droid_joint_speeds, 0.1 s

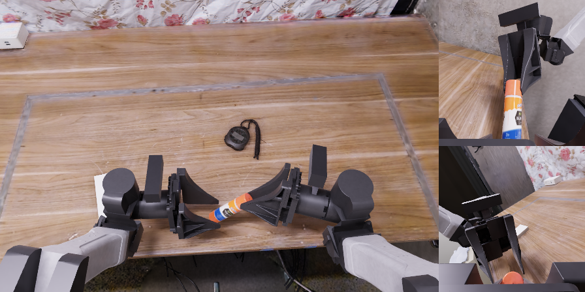R joints 2 105 42 56 -68 20, 365 -73 123, 34 94 -4, 84 -32 -45, 24. L joints -13 121 55 57 79 -6, 360 -4 84, -3 -100 -3, -97 2 25, 56. Camera 150 -2 760, 48 -3 -88, -7 -100 0

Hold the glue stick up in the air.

[0.12, -0.05, 0.03, -0.05, 0.12, 0.04, 0.83, 0.36, -0.21, -0.15, -0.13, -0.04, 0.01, 0.25]
